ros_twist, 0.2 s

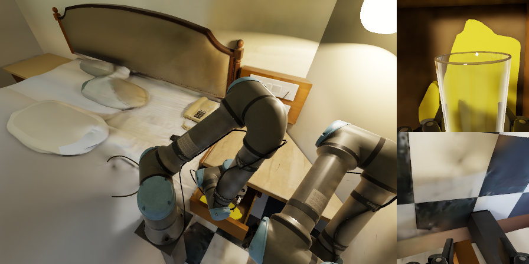R 197 -53 0, -37 52 -77, -93 -18 33, 54. L 310 111 70, 0 0 -100, -100 4 0, 60. Camera -206 -9 1044, 65 35 -68, 47 -88 0

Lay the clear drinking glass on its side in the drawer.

right_twist: {linear: {x: 0.000, y: 0.000, z: 0.000}, angular: {x: 0.00, y: 0.00, z: 0.00}}
right_gripper: {position: 0.053}
left_twist: {linear: {x: 0.001, y: -0.001, z: -0.020}, angular: {x: 0.00, y: 0.00, z: 0.00}}
left_gripper: {position: 0.020}
